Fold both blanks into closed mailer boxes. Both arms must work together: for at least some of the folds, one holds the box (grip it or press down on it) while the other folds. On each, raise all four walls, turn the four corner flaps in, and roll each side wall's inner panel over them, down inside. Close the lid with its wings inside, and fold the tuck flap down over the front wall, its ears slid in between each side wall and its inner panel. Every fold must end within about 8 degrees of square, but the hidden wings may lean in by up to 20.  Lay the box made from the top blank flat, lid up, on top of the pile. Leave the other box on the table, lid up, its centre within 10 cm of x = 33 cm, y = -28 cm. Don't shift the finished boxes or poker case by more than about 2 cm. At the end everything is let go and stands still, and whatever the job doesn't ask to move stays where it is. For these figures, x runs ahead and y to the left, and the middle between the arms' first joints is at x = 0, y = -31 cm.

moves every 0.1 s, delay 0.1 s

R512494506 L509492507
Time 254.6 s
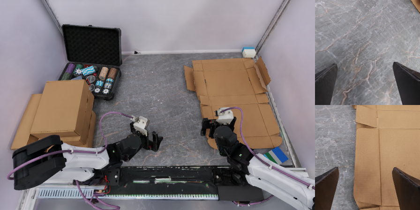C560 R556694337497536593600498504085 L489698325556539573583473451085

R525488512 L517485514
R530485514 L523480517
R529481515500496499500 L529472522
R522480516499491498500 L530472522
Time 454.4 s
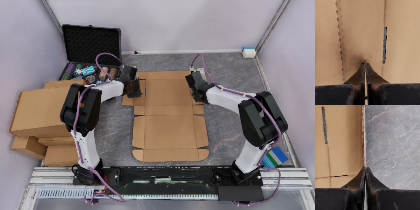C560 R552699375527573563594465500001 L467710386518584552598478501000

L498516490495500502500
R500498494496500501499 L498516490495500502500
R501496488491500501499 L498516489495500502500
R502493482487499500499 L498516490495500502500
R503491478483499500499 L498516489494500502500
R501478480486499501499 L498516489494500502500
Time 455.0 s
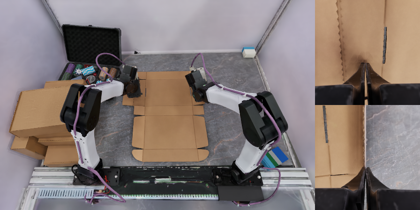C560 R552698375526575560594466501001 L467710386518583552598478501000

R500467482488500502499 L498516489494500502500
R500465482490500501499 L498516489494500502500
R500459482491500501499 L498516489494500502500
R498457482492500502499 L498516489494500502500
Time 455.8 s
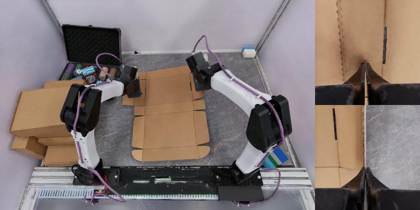C560 R547675375521580557597474501001 L467710386518583552598478501000

R489460483493500500499 L497516489494500502500
R487465483492500500499 L497516489494500502500
R488473485492500499499 L497516489494500502500
R486473484492500499499 L496516489494500502500
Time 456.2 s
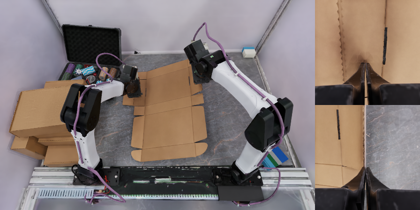C560 R543663374518580557598478500001 L468710386518583552598478501000

R484473484492500499499 L496516489494500502500
R486477483492500498499 L496516489494500502500
R483477486493500498499 L496516489494500502500
R481478490495500498499 L496516489494500502500
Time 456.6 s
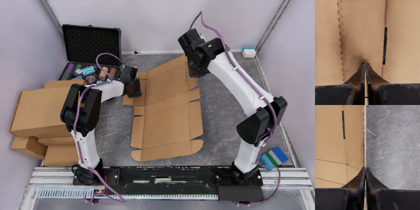C560 R537652374515581557598481500001 L468710386518583552598478501000

R480479492496499498499 L496516489494500502500
R482485498499498500499 L494502492494500502500
R484490503501498501499 L491488495494500502500
R483490510505497503499 L489474498494500502500
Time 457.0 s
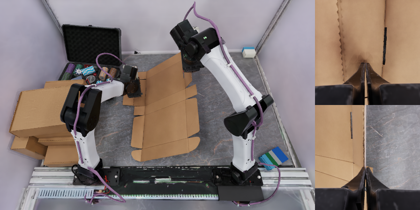C560 R529645375513581557599484501001 L468710386518584552598478501000

R486492509504498503499 L489474499494500502500
R491499512506497505499 L487462497500500501540
R495504516507496507499 L483454492505499500540
R497506517508496508499 L482453490506499500536
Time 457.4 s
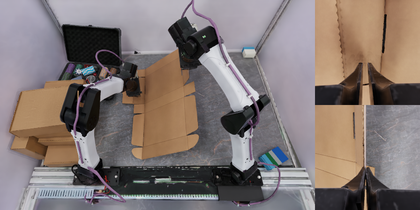C560 R527645377510579560599486502001 L466707384516587547598481503022

R508505514509496511499 L481444489509499499505
R517504513510496513499 L480442490510499500500
R520505510509496512499 L479452488509499501500
R520508511508496512499 L482461484507499502508
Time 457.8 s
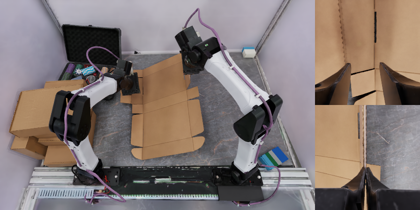C560 R533655378504580560600492504001 L462693381516583554598479503043

R516513511508496511499 L487468481505500502508
R517519509506496510499 L490474479504500502506
R518522508506497511499 L492475477504500502500
R516521509507496512499 L493473476505500502500
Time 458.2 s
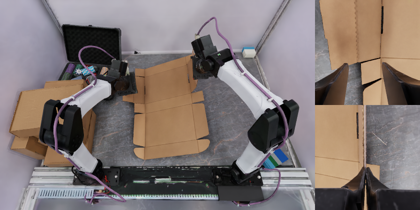C560 R540663378498580561600499504001 L460689377515581556598479503051

R514519509507496512499 L496473477505500502500
R513520509507496512499 L498472477505500502500
R511521510508496512499 L498474477504500502500
R511523510508497511499 L496476476504499502500
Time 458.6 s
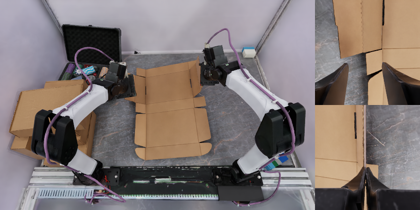C560 R548676378490579560600509504001 L460683370514580559598482501051

R510525509507497510499 L496477475503498501500
R508525509507497510499 L496477474504498501500
R507525509507497510499 L496477475504498501500
R507526507505498509499 L496482481503498500500
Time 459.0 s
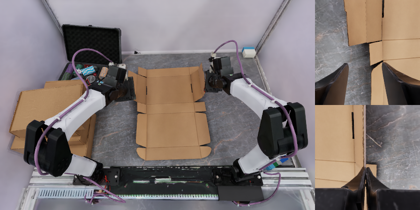C560 R553687377486578561599516503001 L460680365513579561599483501051

R505524506504498509499 L495486488
R501523504502498508499 L495490494
R499522503501498507499 L495493495
R499520500499498505499 L495492496
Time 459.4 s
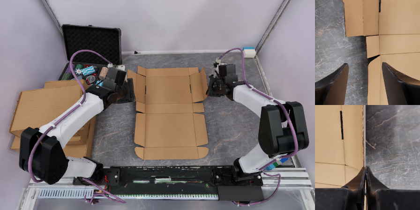C560 R556694377482576562598522502001 L460678362513578562599483501051

R499517498498498504499 L496492496
R500515497498499503499 L496492497
R500514496497499502499 L497493498
R500515495496499502499 L498496499
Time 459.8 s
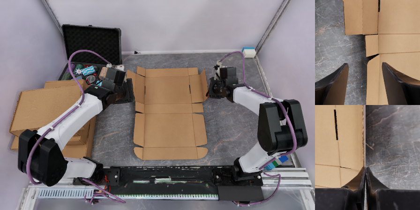C560 R557698377480576562597524502001 L459676361512577562599483502051

R501515494496499502499
R502516493495500502499
R502516492496500501499
R500513494496499501499
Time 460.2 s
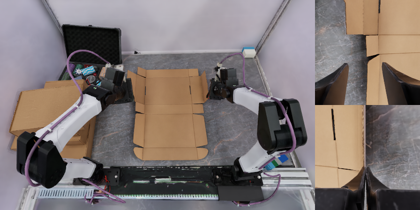C560 R558700376480577561597524501001 L459675361512577563599483502051

R500511495497499501499
R499509497497499501499
R499508497497499501499
R499508497497499501499
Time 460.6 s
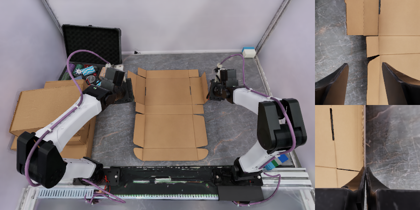C560 R558701376480578560597524501001 L459675361512577563599483502051

R499508497
R499507497
R499504498
R499503498
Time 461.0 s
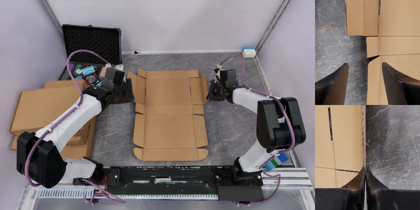C560 R558702375480578559597525500001 L459675361512577563599483502051

R499503498
R499502498
R499503498
R499502498
R499502498
R499502498
R500502498
R501502498
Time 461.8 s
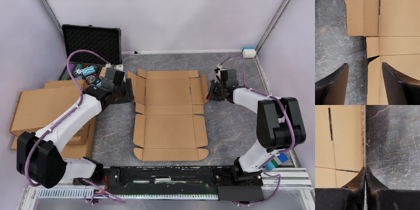C560 R558702375479578559597525501001 L459675361512577563599483502051

R501502498 L496513508500500500492
R500502498 L492525515500500499492
R500502498 L492527516500501498494
R501502498 L492530520501502497500
R501502498 L495524523503503496500
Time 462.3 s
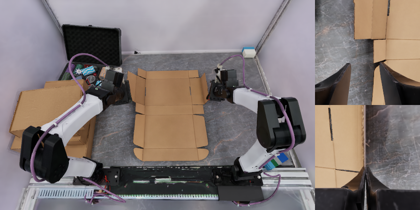C560 R558702375479578559597525501001 L455684363509579560598484506043

R500502498 L498519523504504496500
R501502498 L502517522504504497500
R501502498 L506513521504505498500
R501502498 L508510520504505498500
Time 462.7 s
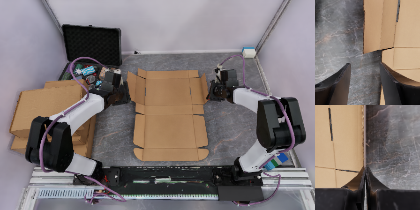C560 R558702375479578559597525501001 L453691368511579560598482506043

R501502498 L506506515504504499500
R501502498 L505504513503503499500
R501502498 L504501513504503499500
R501502498 L504503512503503499500
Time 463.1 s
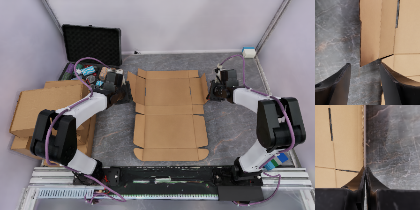C560 R558702375479578559597525501001 L455694371512578561598481505043

R501502498 L504504512502503499500
R501502498 L504503512503503499500
R501502498 L504502513503503499500
R501502498 L503500513503503499500
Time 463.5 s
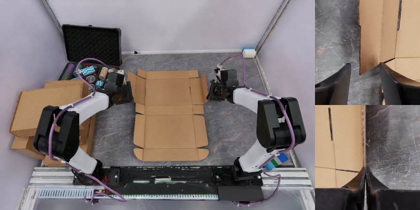C560 R558702375479578559597525501001 L455697372512579561598481505043

R501502498 L503498511503503499483
R501502498 L503495509503503499483
R501502498 L503493509504503499487
R501502498 L503493508503503499500
